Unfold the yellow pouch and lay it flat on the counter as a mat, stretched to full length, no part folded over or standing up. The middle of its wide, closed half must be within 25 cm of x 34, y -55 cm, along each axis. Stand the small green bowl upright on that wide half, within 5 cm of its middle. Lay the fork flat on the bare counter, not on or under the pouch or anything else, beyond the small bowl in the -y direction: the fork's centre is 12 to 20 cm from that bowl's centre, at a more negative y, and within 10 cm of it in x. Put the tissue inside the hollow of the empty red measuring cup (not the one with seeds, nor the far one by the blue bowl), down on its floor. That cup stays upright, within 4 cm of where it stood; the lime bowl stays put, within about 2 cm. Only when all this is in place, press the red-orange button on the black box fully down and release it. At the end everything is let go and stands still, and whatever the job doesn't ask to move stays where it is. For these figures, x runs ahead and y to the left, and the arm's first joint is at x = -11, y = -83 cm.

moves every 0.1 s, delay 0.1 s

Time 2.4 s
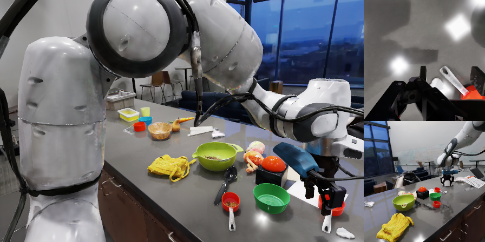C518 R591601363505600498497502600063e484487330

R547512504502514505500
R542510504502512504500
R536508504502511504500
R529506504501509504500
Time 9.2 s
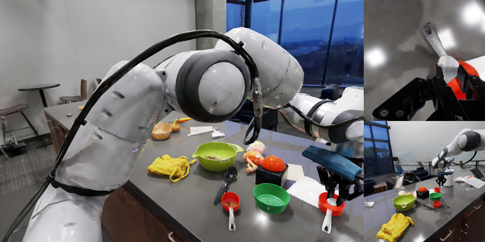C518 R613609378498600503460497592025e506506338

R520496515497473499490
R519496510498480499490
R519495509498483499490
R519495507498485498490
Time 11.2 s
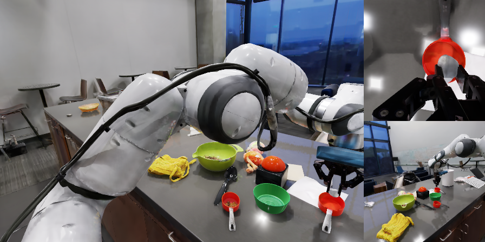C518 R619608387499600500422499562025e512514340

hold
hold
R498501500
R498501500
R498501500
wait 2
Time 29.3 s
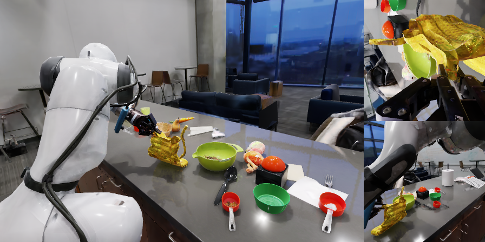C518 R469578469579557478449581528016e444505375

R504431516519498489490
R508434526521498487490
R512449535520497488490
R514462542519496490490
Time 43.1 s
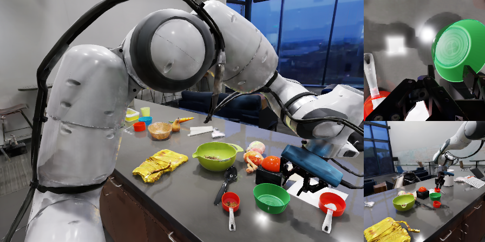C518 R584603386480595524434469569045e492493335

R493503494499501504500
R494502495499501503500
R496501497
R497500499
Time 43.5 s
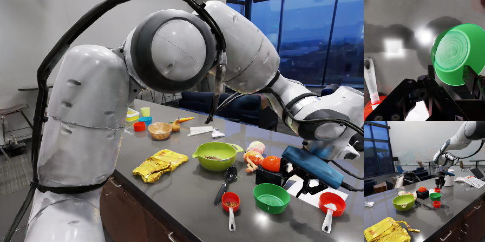C518 R582604385477594524436467569045e492493335

R498500500
hold
hold
hold
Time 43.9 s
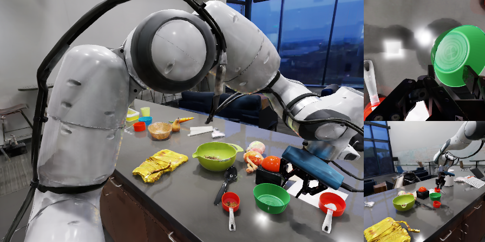C518 R582604385477594524436467569045e492493335

hold
hold
hold
hold
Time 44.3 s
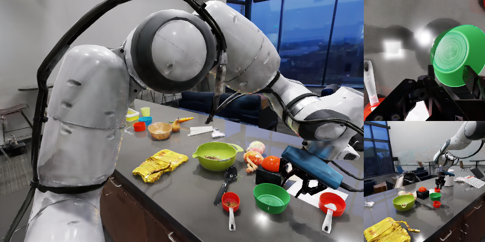C518 R582604385477594524436466569045e492493335

R501515498
R503530497
R504541496
R503544499
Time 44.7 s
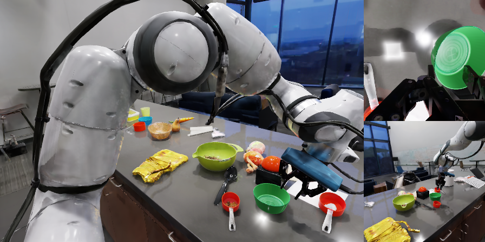C518 R582608384476594523437466570045e494495335

R501542503
R499532505502498498500
R499523506503498497500
R500513505503498497500
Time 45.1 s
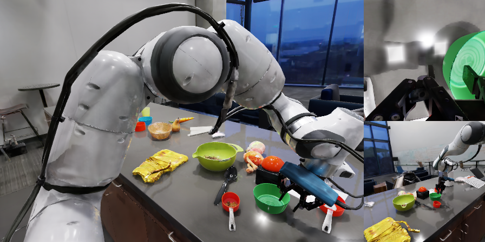C518 R581618385475594522438467571045e497498337

R501507503503499497500
R502503502503499497500
R502503502503499497500
R502503502503499497460
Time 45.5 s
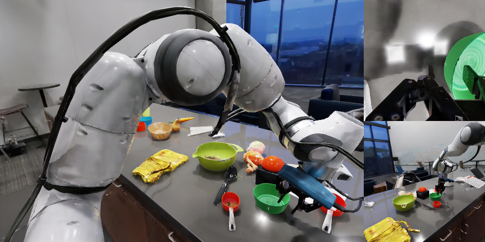C518 R581620385475594522437467570045e498499338

R502503501503499497460
R500502501502499498460
R499501500501499499469
R499500500501500499479
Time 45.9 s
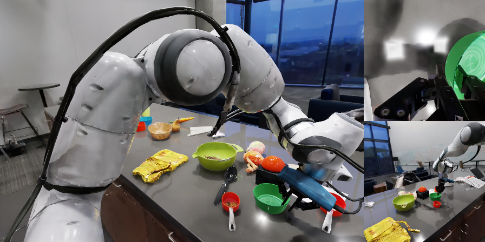C518 R581621386476594524436467569011e498499338

R500499500500500500489
R499498499
R499499499
R499499499
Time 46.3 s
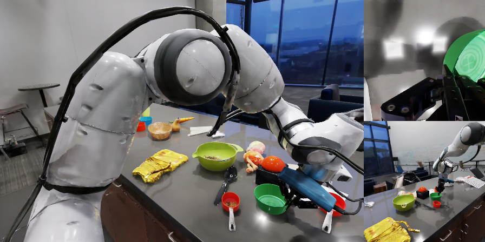C518 R582621386477594524436466569003e497498337

R499499499
R499499499
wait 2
R499478499
R499457499
R498449498
R498448497
R498464496
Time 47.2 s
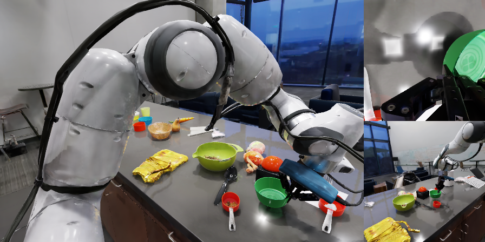C518 R582610386478594526435466568003e494495336

R499482496497500501497
R499495497497500502497
R499502497497500502497
R499503497497501502497
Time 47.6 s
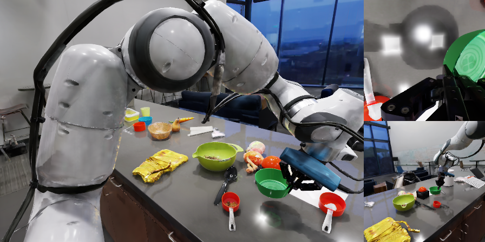C518 R581605386478594527435466568003e491493334

R500502497497501502497
R501502497497500502496
R502501499
R503501500
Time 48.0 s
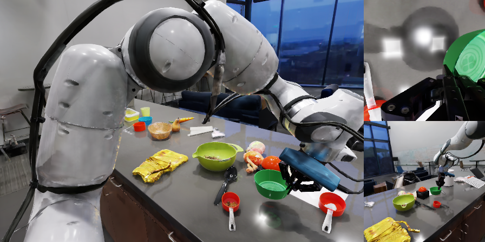C518 R580605385477594524436466569003e492493334

R504500502
R504500502
R503500502
R502500501
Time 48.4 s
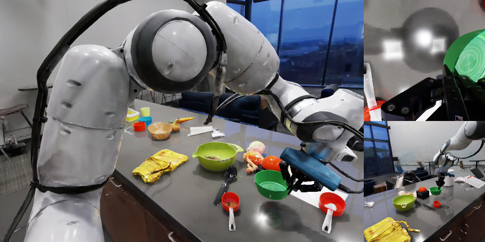C518 R581605385477594524436467569003e492493335

hold
hold
hold
hold
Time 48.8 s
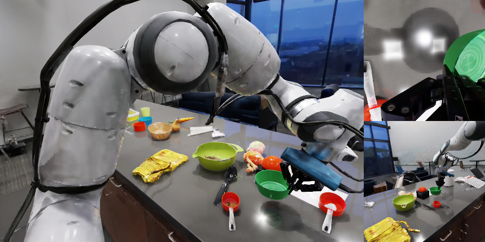C518 R582605386476594524436467569003e492494335

R487495508500502500497
R475491515500503500497
R466487521500504500497
R457484523501505499497
R452482523501505498497
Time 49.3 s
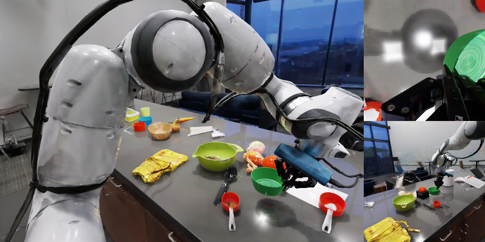C518 R576604391475594523438466571003e489492336

R451482522501506498497
R451483523502506497497
R452485523502507497497
R452487523502507497497
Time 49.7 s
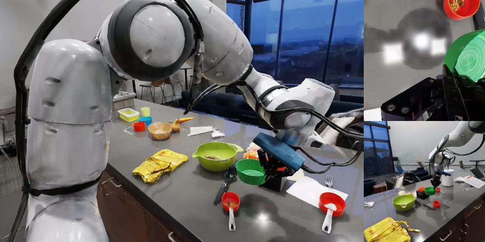C518 R565599398476594523441467573003e483488335

R452488524502507497497
R453489524502507497497
R454489525503507497497
R454490525503507497497
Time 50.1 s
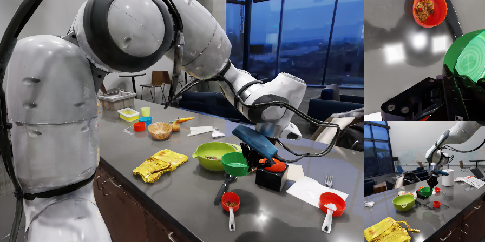C518 R552595408478595524444468576003e474484333

R454491526503507497497
R455491526503507498497
R455492527503508498497
R456493527503508498497
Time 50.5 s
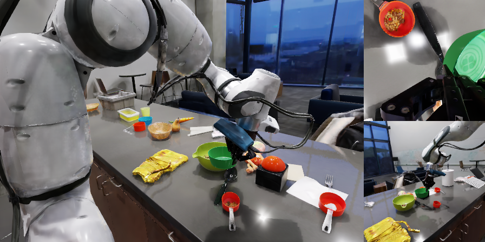C518 R540593417479595524448468579003e468482332

R456494527503508498497
R457495528504507498497
R457495529504507498497
R458496528504507498497
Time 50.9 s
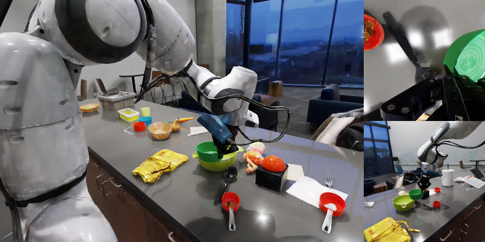C518 R530591425481595525451469581003e465481332

R459497529503507499497
R460498529503508499497
R461498529503508499497
R462500530503507498497
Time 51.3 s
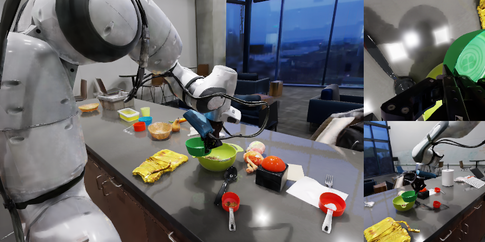C518 R517590437482595526456468584003e462481333

R462501530503507498497
R464503530503507498497
R465504531502507498497
R467506531501506498497
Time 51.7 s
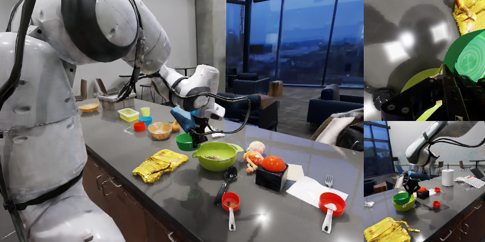C518 R506589447484594529461467586003e460481335

R468506532501506498497
R469506535502506498497
R469506537502506498497
R470506538502506499497
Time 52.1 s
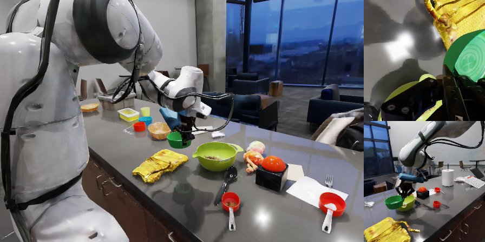C518 R497590454486595529464468588003e459482337

R470511538502506499497
R471516538502506499497
R472520537502505499497
R477531531502504499497
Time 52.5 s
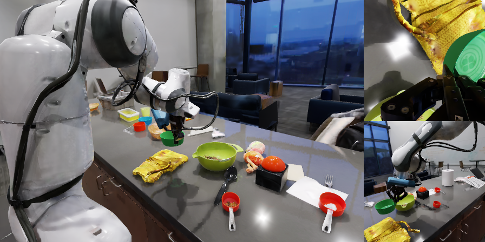C518 R486593465488595529469468590003e461484344

R483537525502503499497
R488540519
R492533514
R495527511
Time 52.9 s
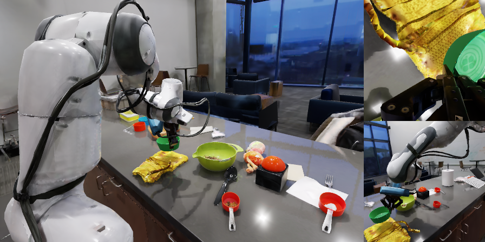C518 R481604470489595529471469591003e463488351

R497521509
R497517508
R497514507
R498512506
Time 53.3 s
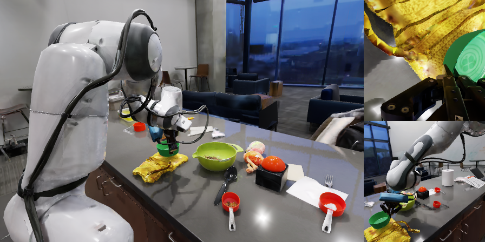C518 R480610471489595529471469591003e465490355

R498510505
R499508505
R499508504
R499508504
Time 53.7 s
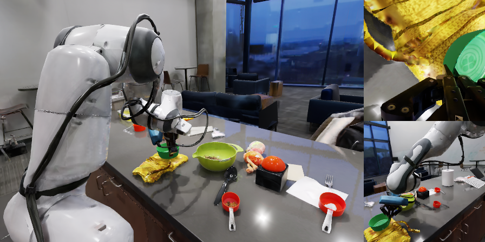C518 R480614472489595529471469591003e466491357

R499507504
R499505503
R500502503
R500500503
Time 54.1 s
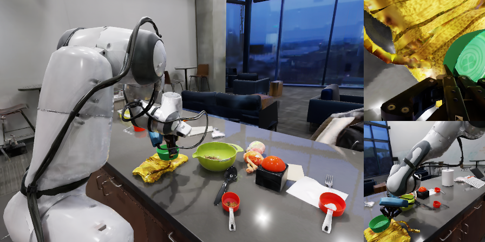C518 R480616472489595529471469591003e466492358

R500499503
R500499503
hold
hold
